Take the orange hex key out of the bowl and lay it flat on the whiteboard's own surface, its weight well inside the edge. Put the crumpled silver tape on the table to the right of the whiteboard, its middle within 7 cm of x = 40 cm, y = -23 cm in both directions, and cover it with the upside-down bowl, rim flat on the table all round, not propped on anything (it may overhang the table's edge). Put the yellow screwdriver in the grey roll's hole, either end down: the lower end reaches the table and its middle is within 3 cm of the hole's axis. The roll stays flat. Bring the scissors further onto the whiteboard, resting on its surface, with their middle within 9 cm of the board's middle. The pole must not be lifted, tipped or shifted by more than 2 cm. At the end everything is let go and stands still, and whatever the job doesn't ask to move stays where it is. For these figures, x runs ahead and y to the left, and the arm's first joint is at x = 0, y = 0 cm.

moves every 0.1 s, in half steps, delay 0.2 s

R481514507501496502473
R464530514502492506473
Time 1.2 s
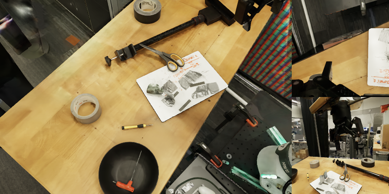C563 R576594355529596499414525455079e621511256

R431556530505482511475
R403578540507474517484
R380598546506464523493
R368608549506458528500
R363614553504452530500
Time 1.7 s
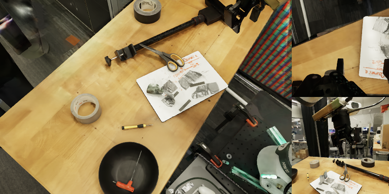C563 R567601360523597504417522448052e619510261

R364614555503450532500
R364614557501450533500
R365614559499452534500
R373610558498456530500
R377608559499460525500
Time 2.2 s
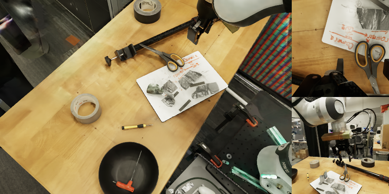C563 R541622368502599512433510426052e609509276

R397590556499468519500
R415576551500476515500
R442548539499484511500
R462522529500490508500
R474502520502494506500
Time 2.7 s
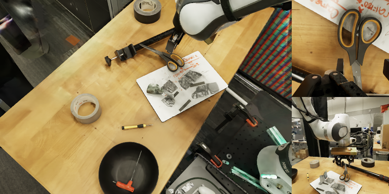C563 R524641375487599509449501414052e596512293

R481492514502496506500
R484490511
R486492508
R490494507
R493498504
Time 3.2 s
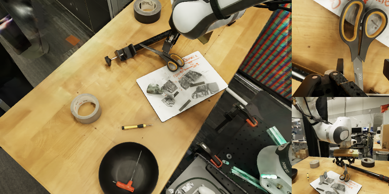C563 R522643377484598508451500413052e593514296

R497500503
hold
hold
hold
hold
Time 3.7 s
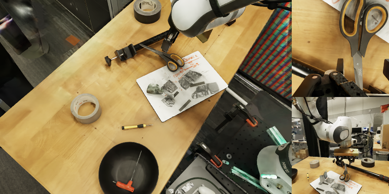C563 R520642378483598508452499412052e593514297

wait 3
R494526502500502500500
R488550501500506500500
R484574502500506500500
R482590503499508498500
R483580505499506498500
R483562507499506498500
R485534506500506500500
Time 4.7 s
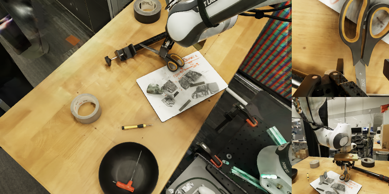C563 R519652378483598509451500413052e589517301

R488514503500506500500
R492502500500506500500
R493496498
R495496497
R496496495
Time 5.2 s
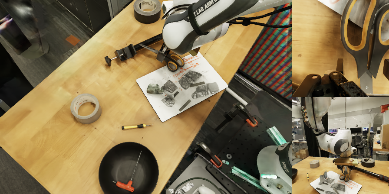C563 R518659380484598509451500413052e585520306

R496498495
R499498496
hold
R504498501
R507498502
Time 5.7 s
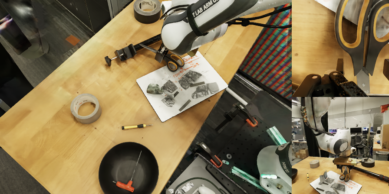C563 R516658379483598509449499414052e584520306

R507498502
R505498503
R504498501
hold
hold
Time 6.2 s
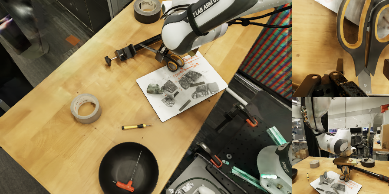C563 R517658379484598509449500414052e584520306

hold
R501498498500500500460
R501498498500500500460
R501498498500500500460
R501498498500500500460
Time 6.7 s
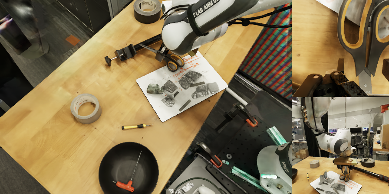C563 R517658379484598509449500414046e584520306

R501500498500500500468
R501500498500500500469
R501500498500500500469
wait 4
R501478496500504500490
R501458496500508500490
R502448485498532499490
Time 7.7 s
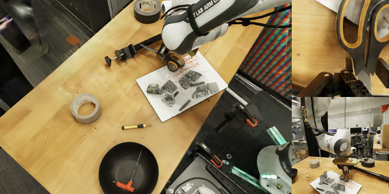C563 R517658379484598510449500414032e585520305

R505448474495554495490
R508462460492578494490
R509476452490592493490
R509488452488602495490
R510496456486606496490
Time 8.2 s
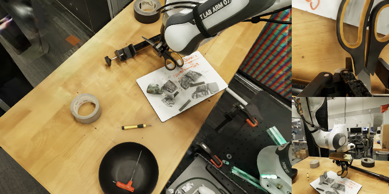C563 R516651377488598513426500433032e587517300

R512500461486608496490
R513500463486608496490
R511500466487608497490
R507500467487608497490
R507502467487608499490
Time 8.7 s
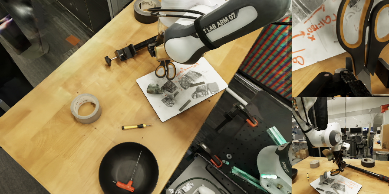C563 R517650369498599511400498495032e586516295

R505502465487608499490
R502506464488608501490
R501510460487606504490
R501522460487592506490
R502534464489580505490
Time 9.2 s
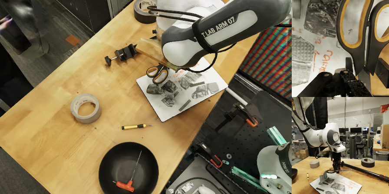C563 R519651363502600506420498560032e586515293

R503542474493552504490
R498548486495530504490
R495548495497516503490
R492546502497508503490
R488536503
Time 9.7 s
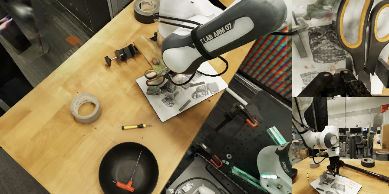C563 R520656357501600501449499586032e585516293

R488524503
R488516503499502502514
R487512504499502502513
R487512504499502502513
R488512503499502502507
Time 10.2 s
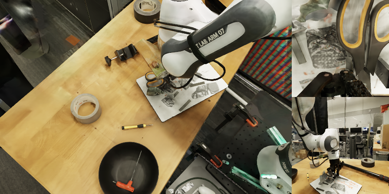C563 R520660357501600501451500587035e582517294

R488512503
R490510503
R490506503
R493502504
R495500505
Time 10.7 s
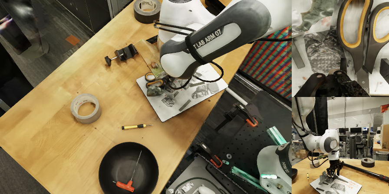C563 R520661357500600500453499588044e581517295

hold
hold
R504498501
R504498499
R504498499
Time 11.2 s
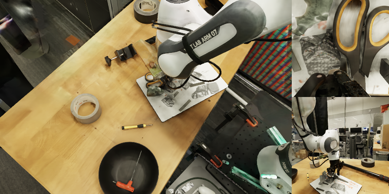C563 R518661358499600501452499588044e580518295

R504498499
R504498499
R504498499
R504498499
R504498499
R503498497
R503498497
R501498496
R501498496
R501498496
R501474496
R501452496499498498500
R497422482499478498500
R491400474499460498500
R484404457502434499488
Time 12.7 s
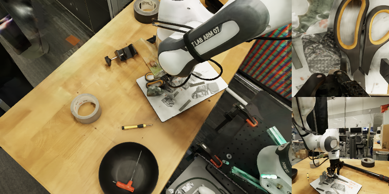C563 R518659357500600500451500587044e582517294

R480416443502416499488
R479442433502404499490
R482462428501398498500
R484480428503394497500
R484488430503394497500
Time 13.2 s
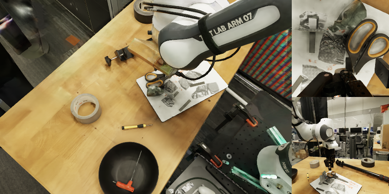C563 R513644349498600499418499557032e591512288

R485492432503394497500
R486494433503394497500
R486496435504394499500
R484496436504394499500
R484498434502394499500
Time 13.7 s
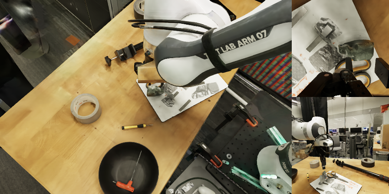C563 R508641336499600499400499492032e593511284

R482500435502394499500
R481502433502394499500
R480504429502396499500
R478510427500396500500
R477514425500396500500
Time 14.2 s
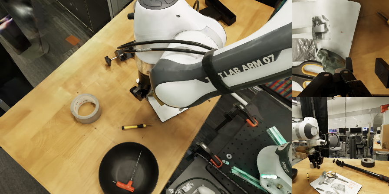C563 R503642325500600500428500430032e593511282

R476524428500400500500
R475534432500404500500
R477544448500420500500
R480552464500436500500
R483542484501460502500
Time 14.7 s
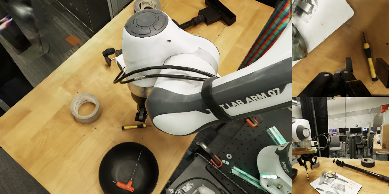C563 R499644311501600499486500401032e592511280

R484530496501478504500
R484518500502490506500
R484510500502496506500
R484508500
R484508500
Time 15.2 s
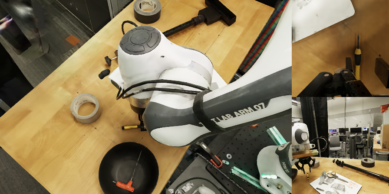C563 R499649308503600499508499400032e588512281

R487508499
R492508500
R496506501
hold
hold
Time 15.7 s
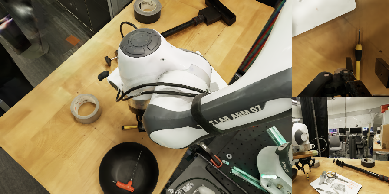C563 R497650307500600499509499400032e587513281

hold
hold
hold
hold
R501516496
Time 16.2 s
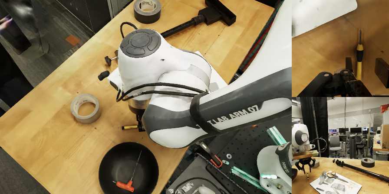C563 R497650308500600500508500400032e586513281

R500534494500496500500
R502552493
R504566493
R507564494499496498500
R505554495
R503542497
R501530498
